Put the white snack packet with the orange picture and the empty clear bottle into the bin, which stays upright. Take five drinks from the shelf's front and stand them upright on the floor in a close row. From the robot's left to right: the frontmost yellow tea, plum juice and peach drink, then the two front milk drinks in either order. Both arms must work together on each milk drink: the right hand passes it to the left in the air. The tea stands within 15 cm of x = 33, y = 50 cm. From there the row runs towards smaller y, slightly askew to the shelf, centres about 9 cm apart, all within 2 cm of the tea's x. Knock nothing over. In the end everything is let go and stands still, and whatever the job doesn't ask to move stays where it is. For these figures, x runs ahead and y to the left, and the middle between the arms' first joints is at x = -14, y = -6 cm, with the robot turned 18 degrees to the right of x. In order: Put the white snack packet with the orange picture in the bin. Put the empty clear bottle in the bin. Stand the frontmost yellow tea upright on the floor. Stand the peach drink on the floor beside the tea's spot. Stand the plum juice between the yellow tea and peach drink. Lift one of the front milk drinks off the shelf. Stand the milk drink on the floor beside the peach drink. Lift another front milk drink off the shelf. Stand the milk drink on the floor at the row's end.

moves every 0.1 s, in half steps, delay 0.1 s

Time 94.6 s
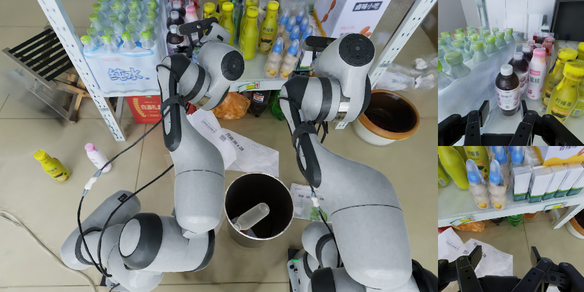C558 R574658408508582557599499487080e569631254 L472651449457545578588502547055e476649282

L490468533500486494500
L497470512500494494500
L500472500
L498476498
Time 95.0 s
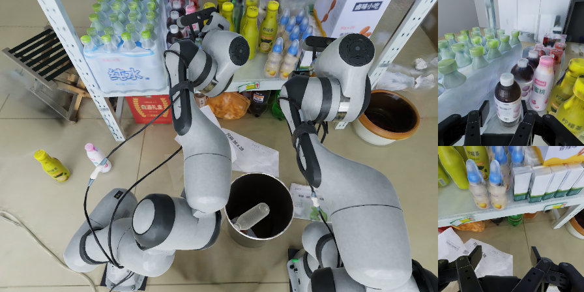C558 R574658408508582557599499487080e569631254 L470650456451545574584502555055e479650292

L496478498
L494478498
L494480498
L496486498
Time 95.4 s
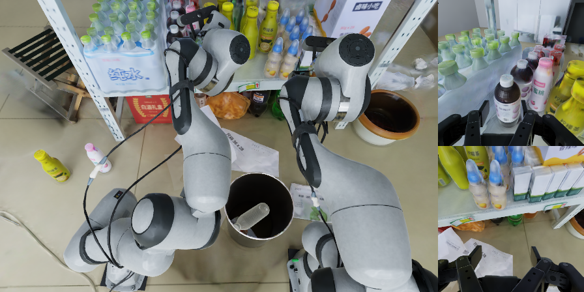C558 R574658408508582557599499487080e569631254 L470648456451545574584501555055e479650292

L498494498
hold
L504502496
L504502494
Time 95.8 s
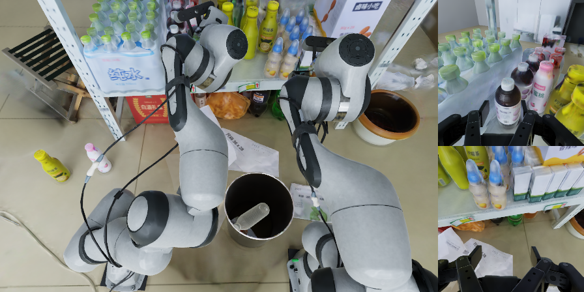C558 R574658408508582557599499487080e569631254 L469647456452546574584499555055e477648293

L502502496
hold
L496500500
L494500500
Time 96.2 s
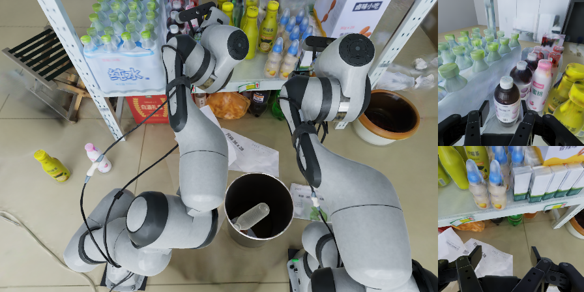C558 R574658408508582557599499487080e569631254 L470647456452547575584499554055e477648292

L494500500
L494500500
L496500500
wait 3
L493498510
L487498517
L477498534
L470496550
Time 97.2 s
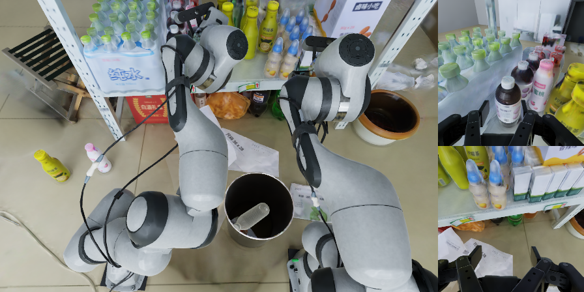C558 R574658408508582557599499487080e569631254 L469647456452547574584500555055e477648293

L467498566
L469500574
L477504575
L483504569498506500500
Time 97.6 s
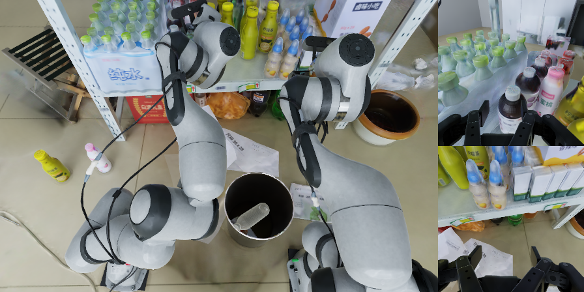C558 R574658408508582557599499487080e569631254 L462648462449545574582500557055e478648298

L490506561498506498500
L494508556498508498500
L499508548498508498500
L501508544498508498500
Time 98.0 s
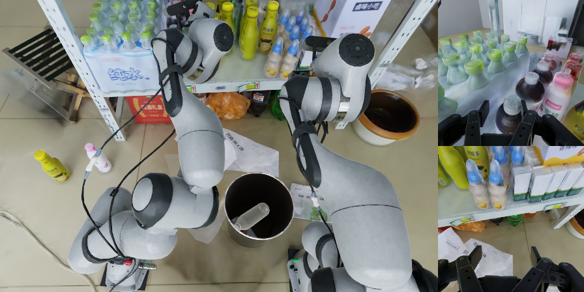C558 R574658408508582557599499487080e569631254 L458650469448544573582500557055e478648304

L504504534498508498500
L508498529498508498500
L510496523496506498500
L511496521496506498500
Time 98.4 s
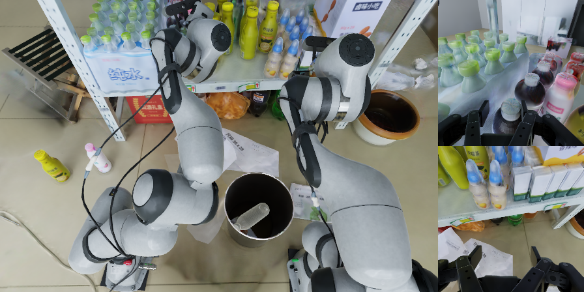C558 R574658408508582557599499487080e569631254 L457651471449544574582500557055e478648306

L511496521496506498500
L511496519496506498500
L509496517496506496500
L505496510
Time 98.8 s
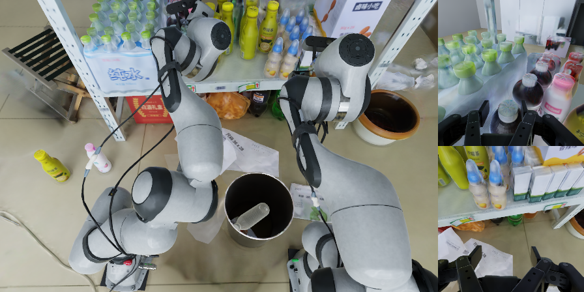C558 R574658408508582557599499487080e569631254 L458651473450544574583501556055e477647307

L504498504
hold
L502502498
L502504496
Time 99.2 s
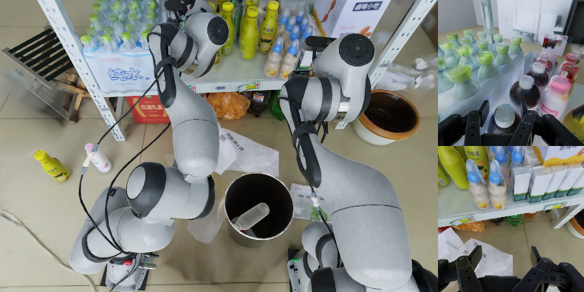C558 R574658408508582557599499487080e569631254 L458650474452546575584499554055e475645308

L500504496
L500502496
L498500496
L496498496
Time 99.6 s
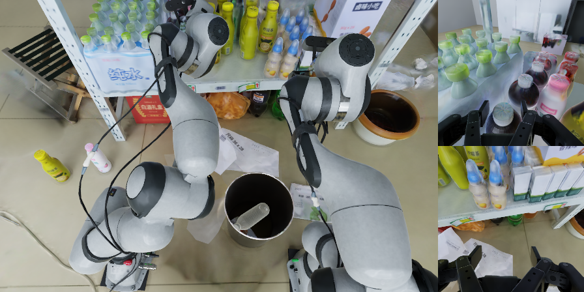C558 R574658408508582557599499487080e569631254 L458651474453547575584500554055e475645308

L496498496
L496498496
L496498496
L496498496
L498498496
L498498496
L498498496
L498498496
L498498496
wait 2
L498504500502498500460
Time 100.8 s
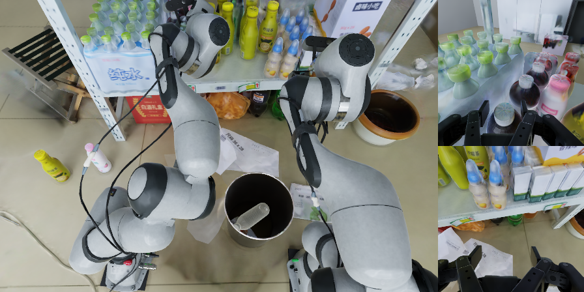C558 R574658408508582557599499487080e569631254 L458650474452546575584500554055e476645308

L498504500502498500460
L498504500500500498460
L500502502500500498462
L500502502500500498468
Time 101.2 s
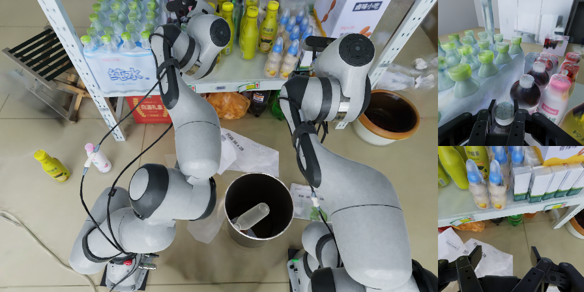C558 R574658408508582557599499487080e569631254 L458650473451545574584501555031e476646308

L500502502500500498468
R500500500500500500506 L500488498500500498468
R500500500500500500506 L502476494
R500500500500500500505 L508470474
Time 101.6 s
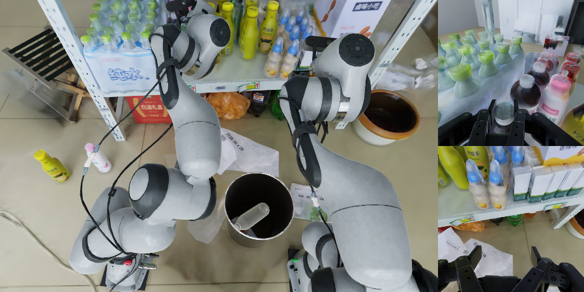C558 R574658408508582557599499487083e569631254 L458650473451545574583500555031e476646307

L517466455
L527464434
L532464422
L530468414
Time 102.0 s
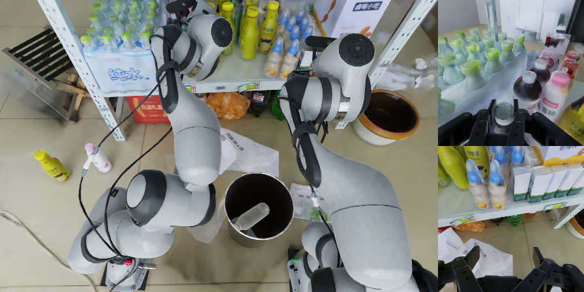C558 R574658408508582557599499487086e569631254 L460649467451548573583500556031e476645302

L528470412504502504490
L527468404506500504490
L527466398506500506490
L533456382506500506490
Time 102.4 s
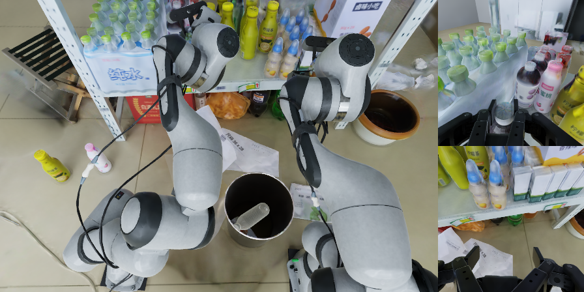C558 R574658408508582557599499487086e569631254 L465647453452548573584499555031e475646290

L537450370506502504490
L540450363506512504490
L542456361506524504490
L527476374504540504490
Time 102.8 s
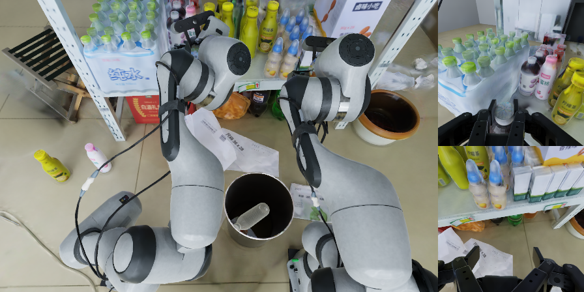C558 R574658408508582557599499487086e569631254 L471641434454547575585498553031e472650273

L512494385500552506490
L469512406500556504490
L431524421500556504490
R494504506504504498500 L384536440502550504490
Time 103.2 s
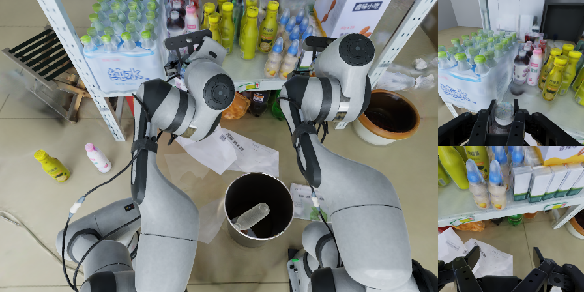C558 R574658408508582557599499487086e568631254 L471639415471547584594498534031e457652253

R487508513506508496500 L355542449504544504490
R474518524513518493500 L339542454504538506490
R465526536519526487500 L335540456506534506490
R453538547527538484500 L337532454506530506490
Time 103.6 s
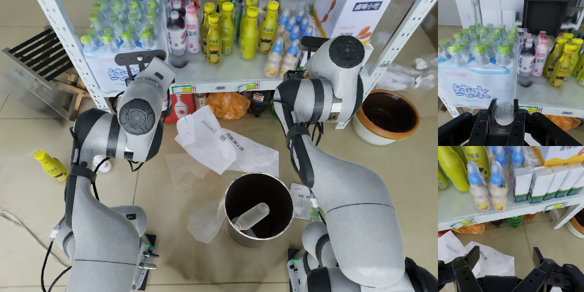C558 R571659410512580559598499482086e566631255 L447647407489548587599497514031e436654239

R446546552534546478500 L341526454508528507490
R442552556538552475500 L341520456509526509490
R444548556540558471500 L338514460511524511490
R446540556542560469500 L336510466511520511490
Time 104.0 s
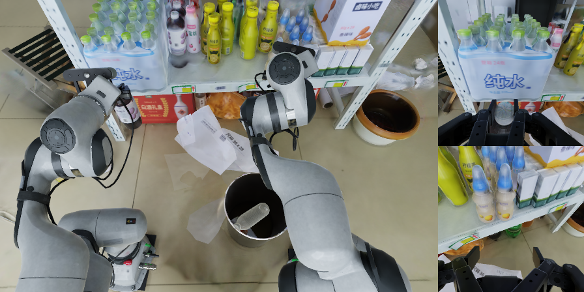C558 R559667420530571564592497461086e553636260 L418656401501549587600495502031e421661232

R446530558544562467500 L334506470509518511490
R447522568544560467500 L329502476509512513490
R451518573544558467500 L321500479507508513490
R464508584536548469500 L313500485505500512490
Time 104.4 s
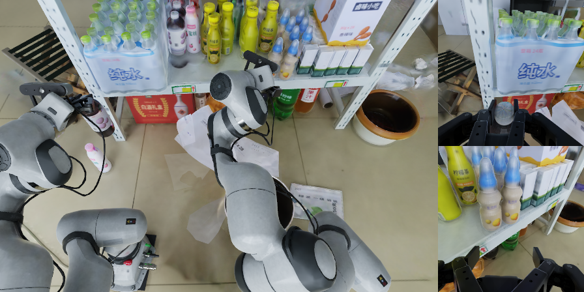C558 R547678430555555562576497435086e533652271 L393663397509547588600494493031e413667229

R473500592530538472500 L300498488503496514490
R488486581522524479500 L298516496499492516490
R493476566515514487500 L295538501497490516490
R495470536511506493500 L323574507495490516490
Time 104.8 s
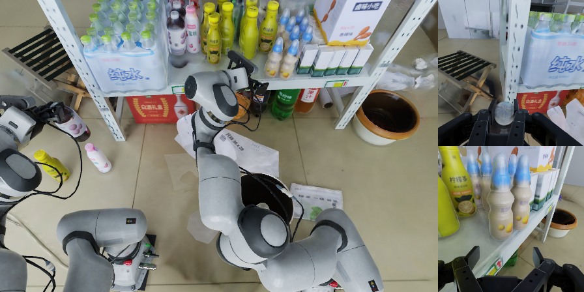C558 R544683443572541556562498422086e521668288 L368669393511543590599493492031e407667229

R491468511508502497500 L351598511495490518490
R488470495506500498500 L399600517495492518490
R487476489506500498500 L435590517497494516490
R489476489506500498500 L461562517499496516490
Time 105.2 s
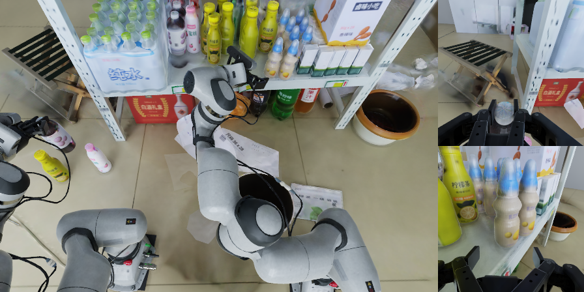C558 R544682447574539555561498420086e520670294 L349687392507545589600493496031e402663232

R493478489506500498500 L471538514501498516490
R495478490506500498500 L471506510501498518490
R499482490 L470484506501496518490
R501490492 L468472506501496518490
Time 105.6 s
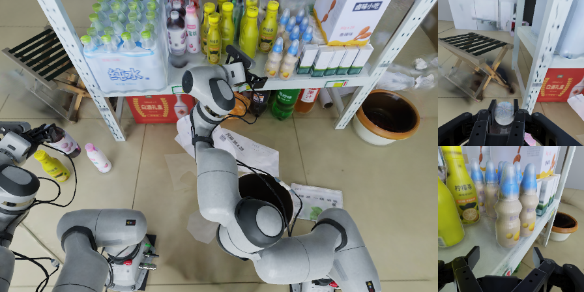C558 R543680447574538556561499421086e520670293 L349698394508545589600492495031e399662233

R502498496 L466470506501496518490
R504504498 L468470506499496518490
R506506500 L468470506499496516490
R508506501 L472474504499498514490e497486510
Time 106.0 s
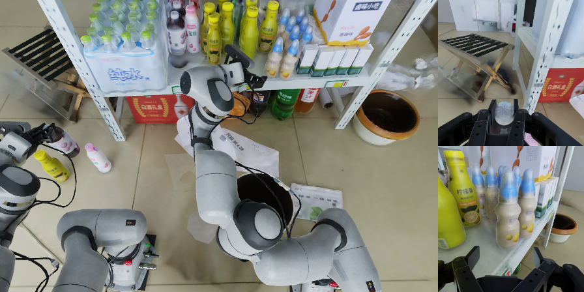C558 R542679446574537556561499420086e520671292 L348697394506544589600494496031e399662233

R506504500 L476482502497498510490
R504502500 L484492503498498506490
L494498504
hold
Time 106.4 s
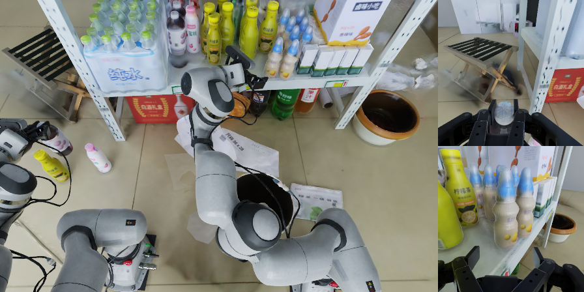C558 R543679446575536556560500420086e519672292 L344694394503545589600500497031e399660234

hold
hold
hold
hold
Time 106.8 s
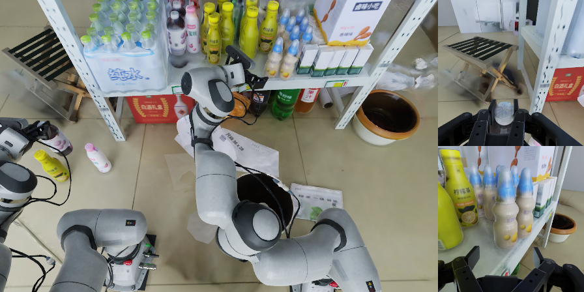C558 R543679446575536556560500420086e519672292 L345695395503546589600501497031e399659235

hold
hold
hold
hold
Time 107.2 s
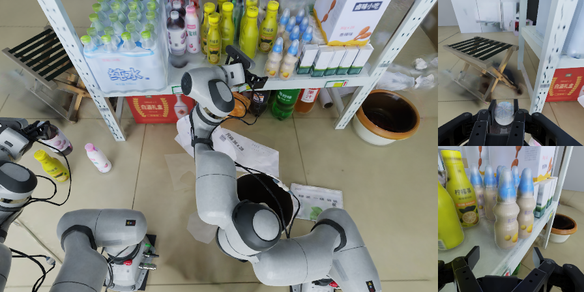C558 R543679446574536556560500420086e519672292 L344695395502546589600500497031e399659235

hold
hold
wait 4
L502508498
L502518498
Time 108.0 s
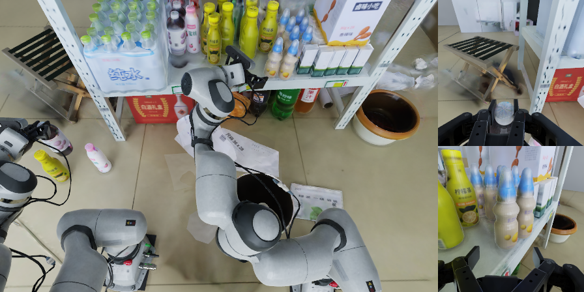C558 R543679446574536556560500420086e519672292 L344695395502546589600500497031e399659235

L502538498
L506556500
L508574503
L508586505
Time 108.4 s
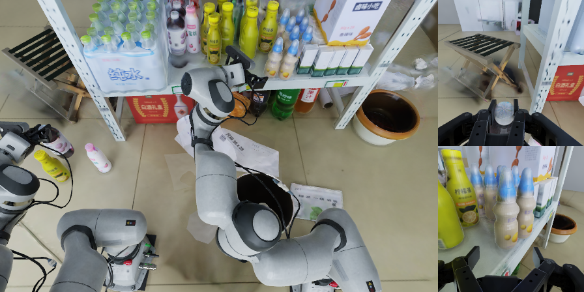C558 R543679446574536556560500420086e519672292 L344700394502545589600498499031e398660234

L506594504
L504598504
L500602504496502506490
L498604504496502506490
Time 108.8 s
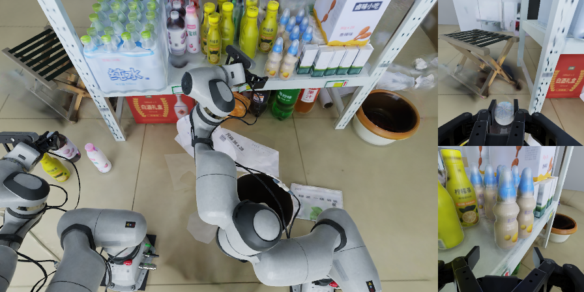C558 R543679446574537556561500420086e519671292 L345712394503543590600497498031e392663235

L498606502494502506490
L498606500494502506490
L498600500493502508490
L498596498493502508490
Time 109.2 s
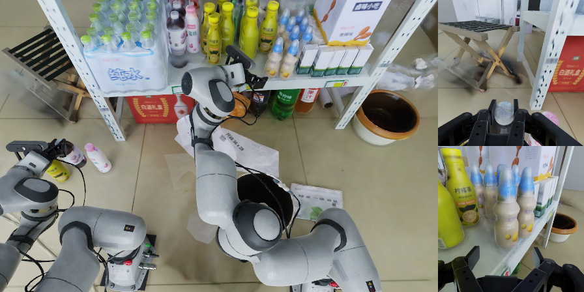C558 R543680446574537556561500420086e519671292 L345726395504543590600496497031e384664237

L498582496495502508490
L498570496495502508490
L494554494495500508490
L492540493495500508490
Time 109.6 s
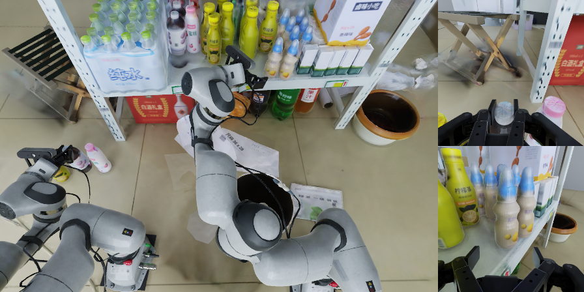C558 R543680446574537556561500420086e519671292 L346738395504543590600496497031e377667240

L490530495495502510490
L490524495495502510490
L490518493497502510490
L490512493497500508490
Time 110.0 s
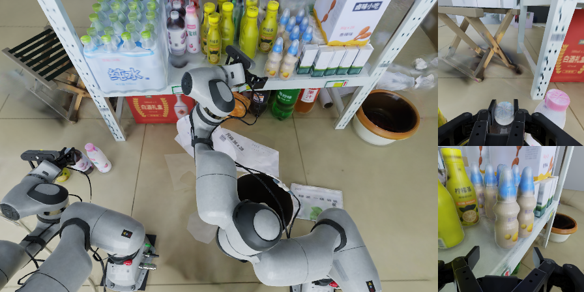C558 R543680446574537556561500420086e519671292 L346742395504544590600496497031e374668241

L492508493497500508490
L492504493497502508490
L492504493497502508490
L492504493497502508490
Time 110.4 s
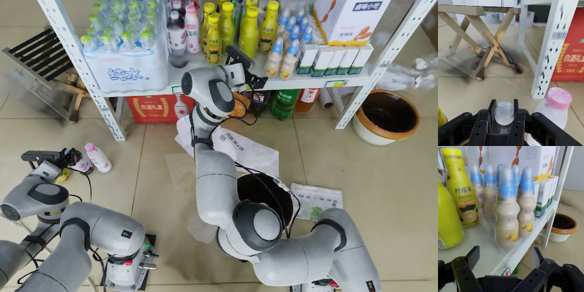C558 R543680446574537556561500420086e519671292 L346743395504544590600497497031e373669241

L494504494498502506490
L496504496
L498504496
L500504496
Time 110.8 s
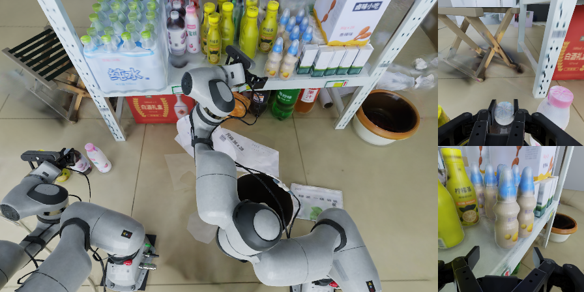C558 R543680446574537556561500420086e519671292 L345743395503544590600499497031e373669241

L500504496
L500504496
L500502496
hold
